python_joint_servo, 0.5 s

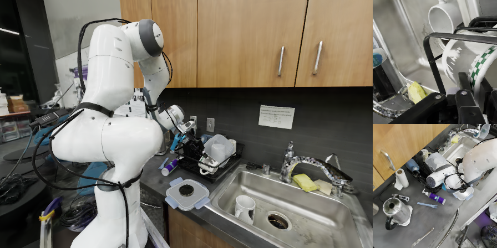R joints 55 21 -25 -130 -49 121 76, 476 93 271, 21 -75 -62, 23 66 -72, 13. Camera -97 -399 638, 65 72 -24, 74 -67 -1
arm.servo_j([0.961, 0.366, -0.428, -2.275, -0.864, 2.120, 1.335])
arm.gripper.move(0.013)

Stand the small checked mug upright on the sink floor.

arm.servo_j([1.014, 0.178, -0.454, -2.370, -0.916, 2.099, 1.569])
arm.gripper.move(0.000)
